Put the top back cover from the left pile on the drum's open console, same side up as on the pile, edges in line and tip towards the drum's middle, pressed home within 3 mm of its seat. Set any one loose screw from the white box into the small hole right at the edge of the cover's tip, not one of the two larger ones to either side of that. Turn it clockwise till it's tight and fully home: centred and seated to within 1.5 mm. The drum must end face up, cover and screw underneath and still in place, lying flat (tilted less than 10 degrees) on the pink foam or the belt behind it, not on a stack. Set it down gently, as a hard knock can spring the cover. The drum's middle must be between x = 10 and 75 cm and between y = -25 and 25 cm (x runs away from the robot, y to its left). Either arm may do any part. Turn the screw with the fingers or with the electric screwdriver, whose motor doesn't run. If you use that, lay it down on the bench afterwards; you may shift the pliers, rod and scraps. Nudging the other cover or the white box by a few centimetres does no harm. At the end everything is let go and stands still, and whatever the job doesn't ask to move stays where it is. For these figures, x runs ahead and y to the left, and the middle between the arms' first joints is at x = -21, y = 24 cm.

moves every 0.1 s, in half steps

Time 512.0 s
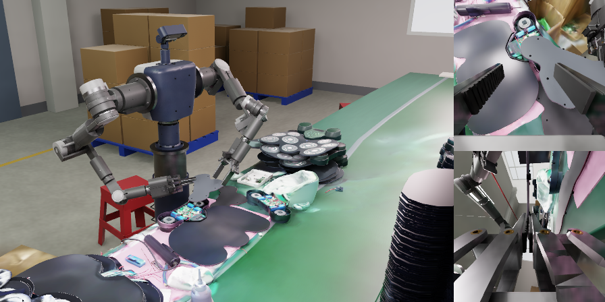C520 R463694693598484511516599501002e331658724 L489681654445579473456500590073e538638753

R490498419502542502499
R494500420501544504499e526462549
R497504422503546505499e530460548
R500504433505544505499
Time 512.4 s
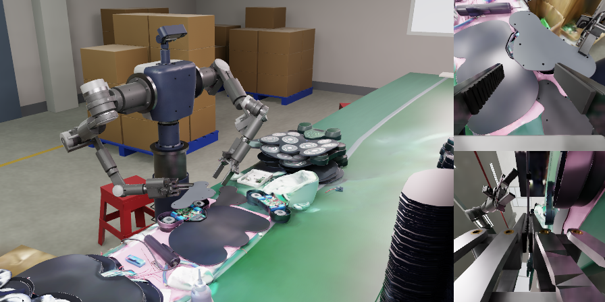C520 R462694676597487479513599496002e337650734 L489681654445579473456500590073e538638753

R504506432506546509499
R506510432506546509499e520470526
R504508452507534507499e497488504
R507508475507520505499
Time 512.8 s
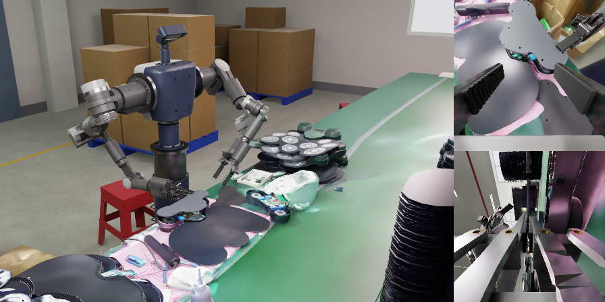C520 R463697664588495452505600498002e343645740 L489681654445579473456500590073e538638753

R504504489504508503499
R503504496
Re487506492
Re487504492
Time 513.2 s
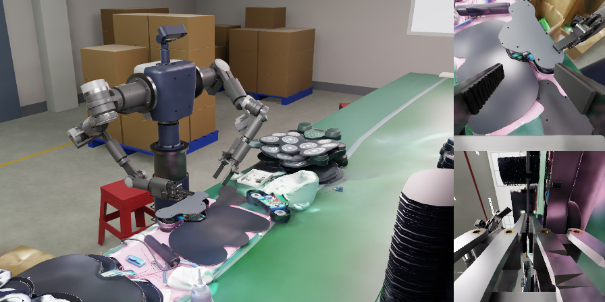C520 R463698662587496450504600499002e343645740 L489681654445579473456500590073e538638753

hold
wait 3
R500502502
R500504502502500502499
R503508505504500503499
